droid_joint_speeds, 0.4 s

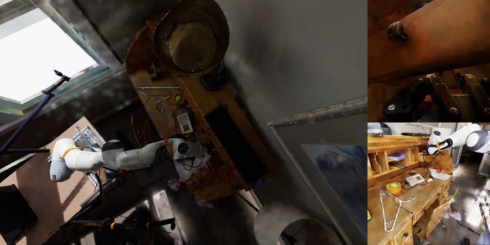R joints -43 69 10 -44 -26 155 20, 744 -602 217, 47 -51 -72, 71 70 -4, 27. Camera 595 -426 1302, 10 12 -99, 74 -67 0

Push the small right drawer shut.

[0.01, -0.01, -0.02, -0.03, 0.01, 0.02, 0.00, 0.63]
